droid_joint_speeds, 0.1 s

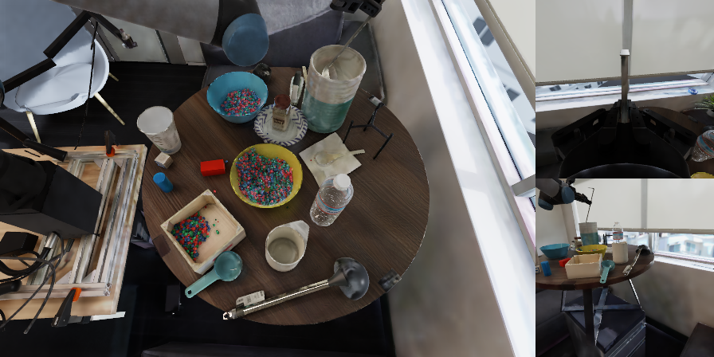R joints -171 -51 77 -180 -112 10, 853 180 328, 88 -23 -41, -26 -97 0, 12. Camera 628 -313 607, 3 45 -89, 100 -6 0

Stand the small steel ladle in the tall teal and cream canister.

[0.00, 0.27, 0.13, -0.40, 0.00, 0.00, 1.00]
